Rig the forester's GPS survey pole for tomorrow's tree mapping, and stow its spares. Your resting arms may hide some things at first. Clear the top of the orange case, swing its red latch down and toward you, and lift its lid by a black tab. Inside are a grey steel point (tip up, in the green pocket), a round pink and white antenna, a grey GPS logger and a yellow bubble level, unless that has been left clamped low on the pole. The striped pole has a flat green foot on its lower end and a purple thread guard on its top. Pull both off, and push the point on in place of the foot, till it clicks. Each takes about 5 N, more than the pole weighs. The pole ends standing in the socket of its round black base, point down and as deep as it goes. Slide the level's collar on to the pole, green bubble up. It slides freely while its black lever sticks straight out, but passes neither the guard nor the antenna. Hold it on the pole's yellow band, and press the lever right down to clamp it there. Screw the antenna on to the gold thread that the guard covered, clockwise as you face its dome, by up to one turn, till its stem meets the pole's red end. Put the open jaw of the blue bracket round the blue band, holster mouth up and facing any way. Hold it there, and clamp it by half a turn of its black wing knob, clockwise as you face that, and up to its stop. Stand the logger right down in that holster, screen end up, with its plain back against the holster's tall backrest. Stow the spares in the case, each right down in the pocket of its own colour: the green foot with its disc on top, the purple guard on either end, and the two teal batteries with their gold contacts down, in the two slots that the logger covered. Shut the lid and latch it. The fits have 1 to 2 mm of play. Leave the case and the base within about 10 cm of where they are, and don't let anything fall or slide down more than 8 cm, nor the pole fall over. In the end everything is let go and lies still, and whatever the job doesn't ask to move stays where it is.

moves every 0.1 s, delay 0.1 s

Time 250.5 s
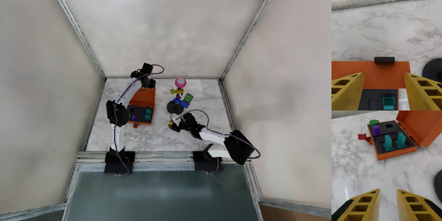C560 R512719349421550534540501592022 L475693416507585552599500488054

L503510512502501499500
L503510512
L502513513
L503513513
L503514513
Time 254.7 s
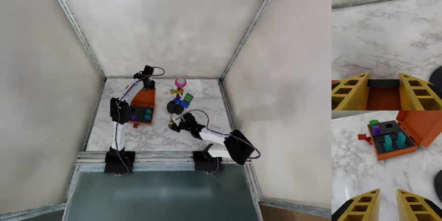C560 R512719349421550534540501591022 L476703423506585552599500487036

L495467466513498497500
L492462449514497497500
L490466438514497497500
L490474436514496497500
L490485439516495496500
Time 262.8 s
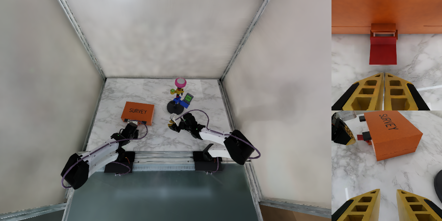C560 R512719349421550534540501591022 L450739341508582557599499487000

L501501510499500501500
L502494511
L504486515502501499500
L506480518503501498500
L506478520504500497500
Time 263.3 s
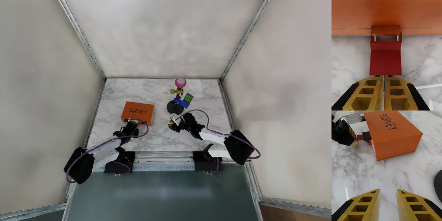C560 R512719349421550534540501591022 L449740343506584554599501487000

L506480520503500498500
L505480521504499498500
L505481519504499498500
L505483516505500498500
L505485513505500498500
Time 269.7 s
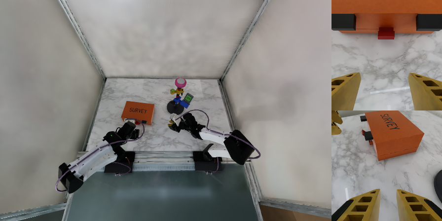C560 R512719349421550534540501591022 L449723335507582556599500488064

hold
hold
hold
hold
hold
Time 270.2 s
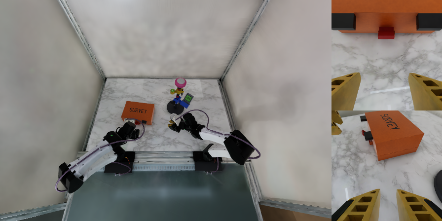C560 R512719349421550534540501591022 L449723335507582556599500488064

done
